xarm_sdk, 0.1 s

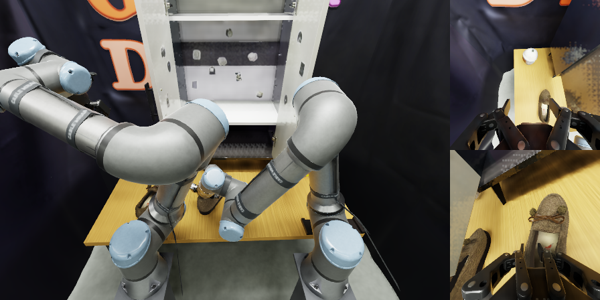R 340 139 61, 53 22 -82, -14 -93 -34, 35. L 377 527 431, 48 -3 -88, -2 -100 2, 88. Camera -342 28 791, 82 1 -57, 0 -100 0
right.set_servo_cartesian([340.0, 138.7, 61.3, -157.5, -27.3, -19.1])
right.set_gripper_position(342)
left.set_servo_cartesian([377.1, 526.6, 431.1, 178.8, -28.5, -0.8])
left.set_gripper_position(850)

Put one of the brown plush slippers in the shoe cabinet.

right.set_servo_cartesian([345.7, 141.2, 52.2, -157.7, -27.1, -19.0])
right.set_gripper_position(341)
